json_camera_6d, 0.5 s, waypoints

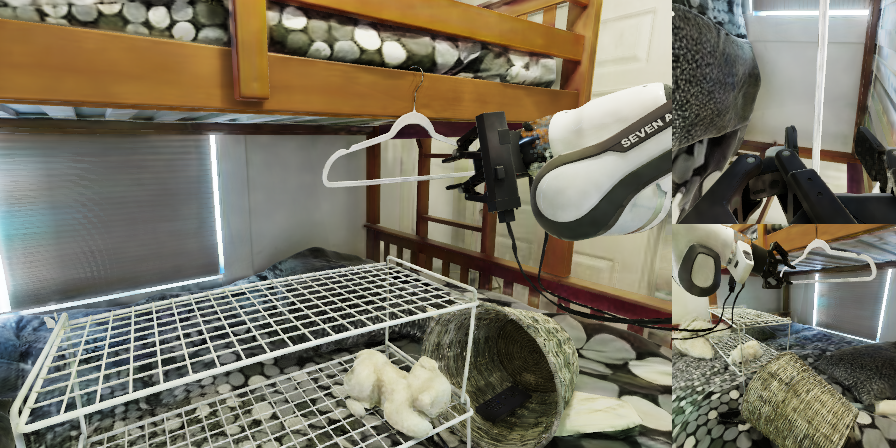R 220 -96 719, -50 10 86, -14 -99 3, 47. Camera 593, -1 -98 -21
{"arm": {"position": [0.220, -0.096, 0.719], "rotation": [-0.856, 0.109, -0.505, -0.143, -0.989, 0.028], "gripper": 0.047}}

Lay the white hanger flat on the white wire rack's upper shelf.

{"arm": {"position": [0.175, -0.100, 0.802], "rotation": [-0.861, 0.114, -0.496, -0.133, -0.991, 0.003], "gripper": 0.049}}
